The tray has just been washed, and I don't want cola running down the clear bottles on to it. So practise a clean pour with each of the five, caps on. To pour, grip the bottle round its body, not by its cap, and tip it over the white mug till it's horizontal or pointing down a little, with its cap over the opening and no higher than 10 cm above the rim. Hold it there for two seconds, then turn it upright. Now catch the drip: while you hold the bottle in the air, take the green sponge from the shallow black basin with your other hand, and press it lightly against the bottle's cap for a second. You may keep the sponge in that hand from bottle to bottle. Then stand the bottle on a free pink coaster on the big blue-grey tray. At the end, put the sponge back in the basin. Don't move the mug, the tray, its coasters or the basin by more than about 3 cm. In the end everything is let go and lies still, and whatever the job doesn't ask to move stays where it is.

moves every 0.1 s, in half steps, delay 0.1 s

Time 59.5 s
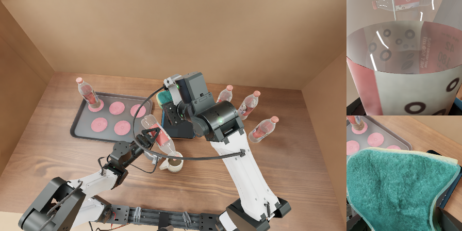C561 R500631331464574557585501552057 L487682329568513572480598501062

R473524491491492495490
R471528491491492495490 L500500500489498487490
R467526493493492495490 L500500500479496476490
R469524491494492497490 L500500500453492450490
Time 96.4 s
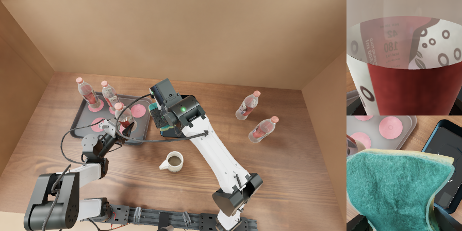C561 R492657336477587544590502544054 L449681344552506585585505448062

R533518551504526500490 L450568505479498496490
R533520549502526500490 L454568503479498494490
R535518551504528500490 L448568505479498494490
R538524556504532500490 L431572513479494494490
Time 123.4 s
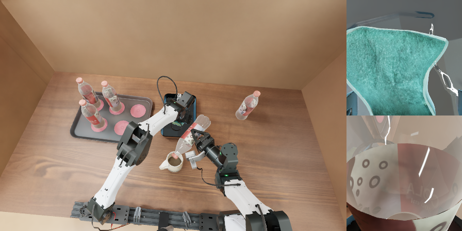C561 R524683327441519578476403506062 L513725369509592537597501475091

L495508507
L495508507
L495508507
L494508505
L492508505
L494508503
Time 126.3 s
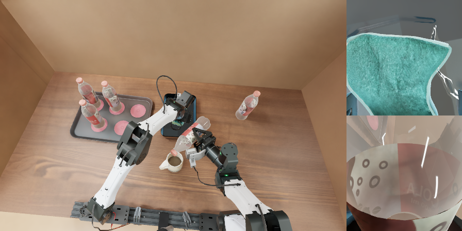C561 R524682327441519578509405530062 L512725370509592538597501474091

R502500502408528622490 L498504498
R502502500404530626490 L498504498
R502500500410528620490 L498504498
R502502500415526613490 L498504498
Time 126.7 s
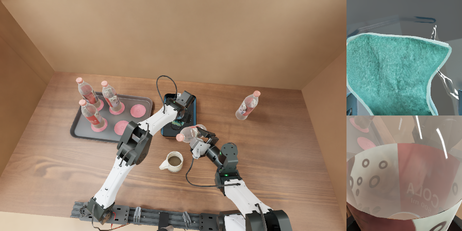C561 R524682327441519578562448559062 L512725370509592538597501474091

R502502500431522591490 L498504498
R502502500445518572490 L498504498
R502502500464512546490 L498504498498500500460
R502502500479508526490 L498506498498500500460
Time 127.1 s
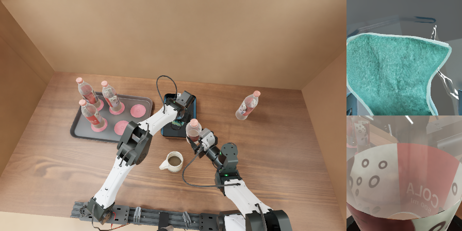C561 R524681327441519578579495561062 L511725371508592538597502475070

R502502500489506513490 L503504494498502498460
R502502500495504507490 L505504491498502498471
L505504491498502498471
L505504491498502498471
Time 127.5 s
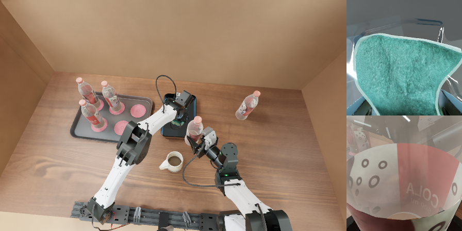C561 R524681327441519578580502560062 L511725371508592538597502475059

L505482491
L505458491
L505428489500502498490
L507398493504504496490
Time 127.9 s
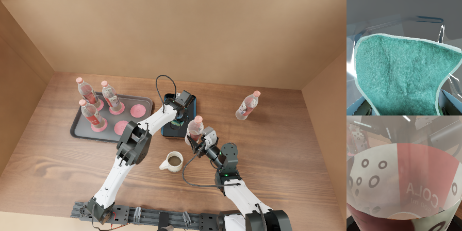C561 R524681328442519579581503559062 L510725369506593535597503475059

L512372501511504493490
L517370508515504490490
R498502496 L521346508521506486490
L523352514525506485490
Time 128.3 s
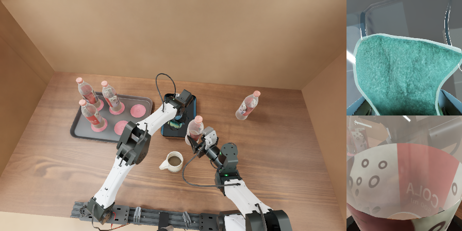C561 R524681328442519579581503559062 L508723366503596529596504474059

L522358516524504483490
L519342508525506485490
L517354506523506486490
L514334501525508485490
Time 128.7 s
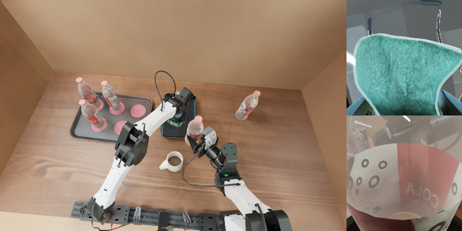C561 R524681328442519579581503559062 L508717366505595530596504473059

L517346504525506485490
L514354503525506485490
L513348491525510485490
L510336475525514485490
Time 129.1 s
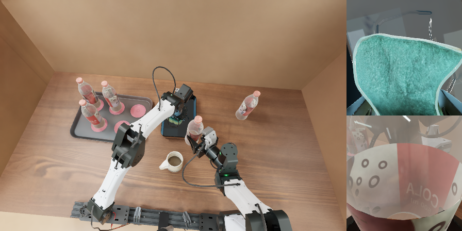C561 R524681328442519579581503559062 L508709365507594533596503471059

L510350477525512485490
L511344471525516485490
L512366475523514488490
L508366463523516488490
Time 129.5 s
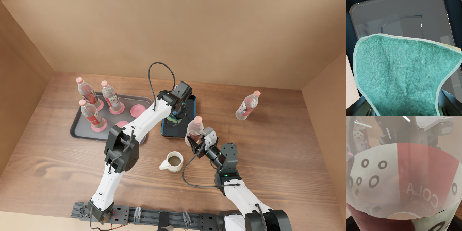C561 R524682327442519579581503559062 L507698362511592537594502466059

L505358451525520485490
L504344443528524483490
L508356459526518483490
L509376471523514486490
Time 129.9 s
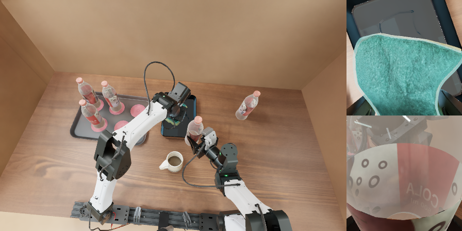C561 R524682327442519579581503559062 L506689356516590540591502459059

L504386461523516486490
L498384444523520486490
L497362430526526483490
L505362449526520483490
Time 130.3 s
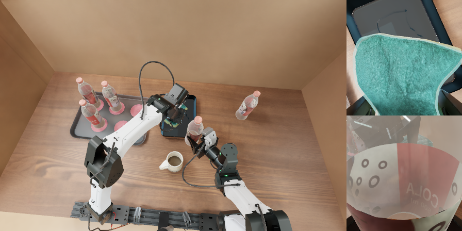C561 R524682327442519579581503559062 L505684349521589541588501452059

L507380465524516483490
L502394458523516486490
L496392440523522486490
L495370426524526481490
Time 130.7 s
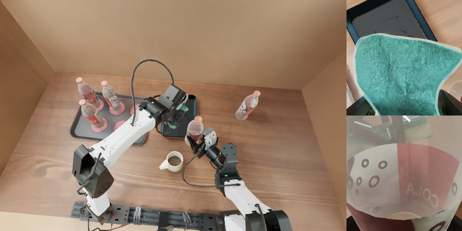C561 R524682327442519579581503559062 L505677344526587543584501446059

L498368440526522479490
L500370438526522479490
L501382432522524482490
L502380421522528482490
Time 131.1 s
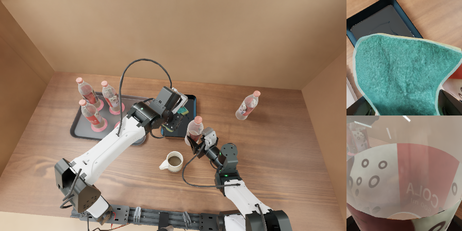C561 R524682327442519579581503559062 L505665337535582545579500438059

L499392434520522484490
L505390431518524484490
L511392427517524484490
L512402438515520486490
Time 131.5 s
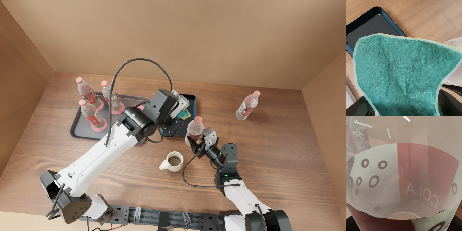C561 R524682327442519579581503559062 L506659329542580543572500430059

L525390449518518482490
L534380456518518482490
L557392468515514486490
L573412485511512491490
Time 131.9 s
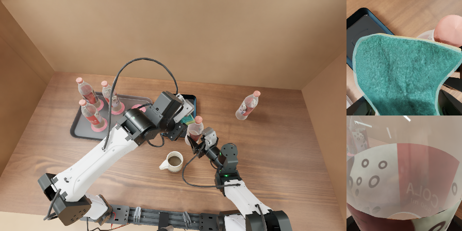C561 R524681328442519580581502558062 L511651323546579540566500425059

L574438495506508495490
L542454496506502495490
L528446497507498491490
R498496502 L521446494507498491490
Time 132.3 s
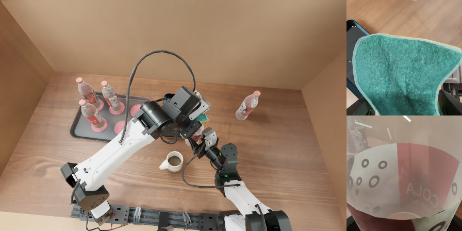C561 R525682327443520580582503558062 L521650324546581536562500421059

R498496500 L515460492509498491490
R498496502 L505470491509496491490
R498496502 L501476488509496491490
R498494502 L494480484507498493490
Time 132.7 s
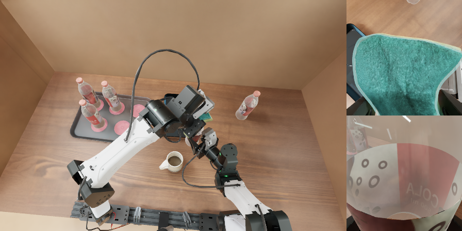C561 R525683327443521579582504558062 L524651325546581537562500422059

R496488502506496499490 L494480482505498493490
R496486502506496499490 L494484481506500495490
R496486502506496499490 L494484481504500496490
R496486502506498499490 L494488481
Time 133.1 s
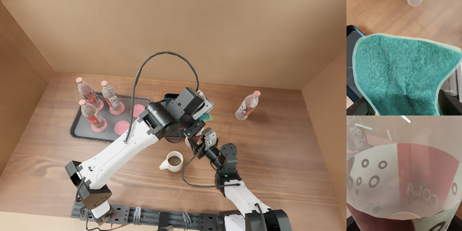C561 R525684327443522579581504558062 L524652325547579538563500422059

R498486502506498499490 L494494481
R498486502 L494494482
R498486502 L494494482
R498488502 L494494482
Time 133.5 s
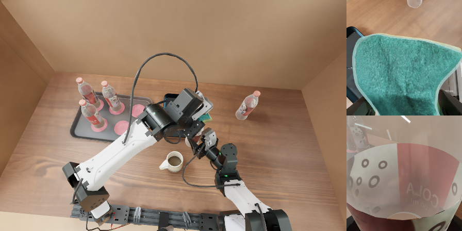C561 R525684327442522579581504558062 L524652325548578539563500422059

R498488502 L494494482
R498488502 L496494482
R498490502 L496494484
R498490502 L496496484
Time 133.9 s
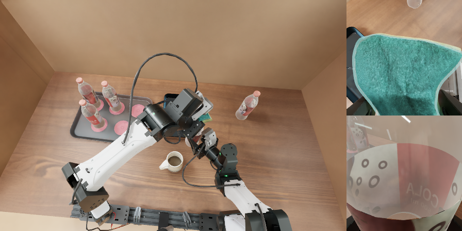C561 R525683327442521579581503558062 L524651325548578539563500422059

R498490502 L496494484
R498490502 L496496484
R498490502 L496496484
R498490502 L496496484
R498492502 L496496484
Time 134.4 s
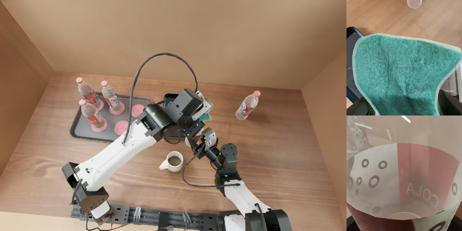C561 R525683327442521579581503558062 L524651325548578539563500422059

R498492502 L496496484
R498492502 L496496484
R498492502 L496496484
R498494502 L496498484
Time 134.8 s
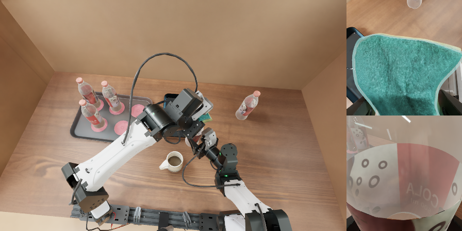C561 R525683327442521579581503558062 L524651325549578539563500422059

R498494502 L496496484
R498494502 L496496484
R498494502 L496498484
R498494502 L490474485500498500490
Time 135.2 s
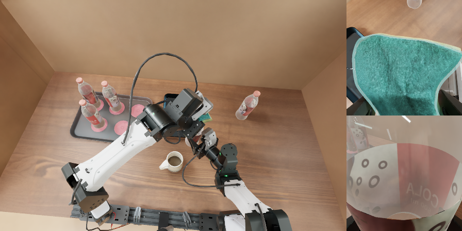C561 R525683327442521579581503558062 L524651325549578539563500422059

R500494500 L485452487
R498498502 L471436495504494498490
R502512502494504501490 L462434506507490493490
R482522516490502501490 L460444506507488491490
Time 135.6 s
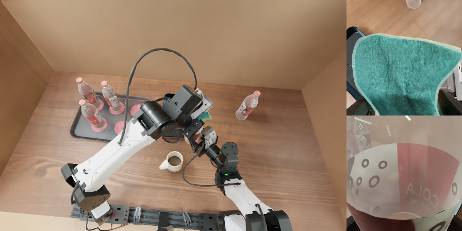C561 R523678328440515578579499561062 L522646324548579538563500422059

R461524532486500501490 L457446508509488491490
R443526548486496501490 L455446509511486491490
R455530537486498499490 L466450497509490491490
R453536537484498498490 L475456490507494491490
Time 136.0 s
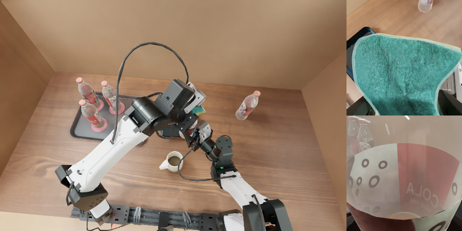C561 R515674334436513576576498565062 L515642329545577546569503428059

R450542541482500498490 L480460482505498489490
R437542551482498498490 L480462482503498488490
R455546537482500498490 L491466475501502488490
R453550535479500496490 L497468470501504486490
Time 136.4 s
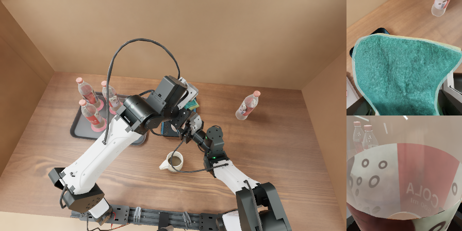C561 R506672341432512573573497568062 L509640333541575551574506432059

R446558540479500496490 L499468468501506486490
R433558549479500496490 L498466464498508484490
R449562537479502494490 L511468453496514482490
R449568537477504494490 L521468448496516480490
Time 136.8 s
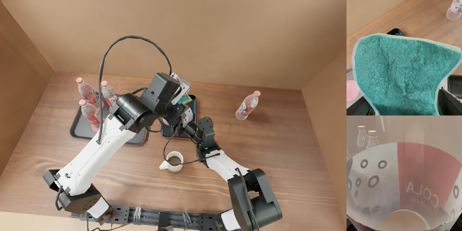C561 R496670348429511569569497572062 L503638337536573557578509439059

R444572542477504494490 L521468448496518478490
R431576549477502494490 L517466450496516478490
R453580537477504492490 L508462459498512482490
R464596544473510491490 L495450468504506481490
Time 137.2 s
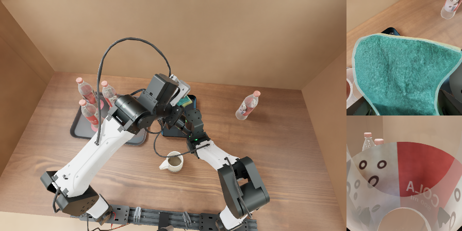C561 R484668354425509565565496576062 L505640334541574553576505435059

R461602550473510491490 L483448474506502483490
R449606555473510491490 L479446476506500483490
R447616556473510491490 L483448474506502483490
R452626559471512489490 L489450473507502485490
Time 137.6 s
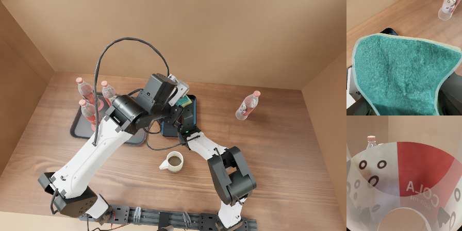C561 R473667361421507561561495579062 L504639334542574553576503435059

R456638561469514487490 L491450471509502487490
R483634546469516487490 L491446473509502487490
R503632532469518487490 L489444475511500487490
R498638538468518485490 L487442475511500487490
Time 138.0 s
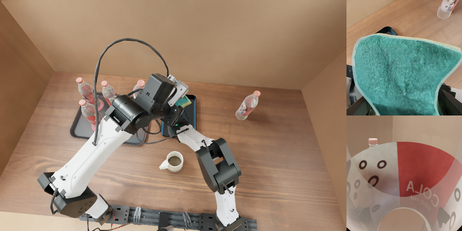C561 R464669366420506559559495581062 L504640334543574552575502434059

R477646555468516485490 L486444477511500487490
R484650544466516485490 L488454483509500489490
R505650526466516485490 L495474490505500493490
R499652534466516485490 L500496498
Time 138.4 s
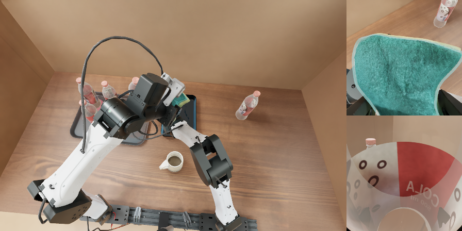C561 R458672370419507558558495581062 L502632331547568556576501435059

R504638536468516485490 L504508502
R505642532468516485490 L504508504
R516642518466518485490 L504508502
R503652528468516485490 L504506502
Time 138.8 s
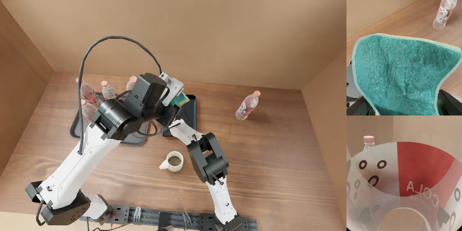C561 R455673373419506558558495582062 L502632331547568556576501435059

R505650528468516485490 L504508502
R511650525466518485490 L504506502
R520646516466518483490 L502506502
R511648527468516485490 L502506504
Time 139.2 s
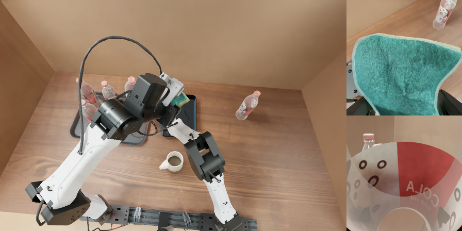C561 R453675374418506557557495582062 L502632331547568556576501435059

R511644527468516485490 L502506504
R514648523466518485490 L502504502
R520648514466518483490
R510650521466516485490
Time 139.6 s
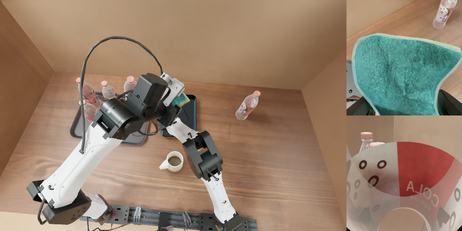C561 R451676376418506557557495582062 L502633331547569555576501435059

R512648523468516485490
R516648520466516483490
R522646516466518483490
R518642516468518485490
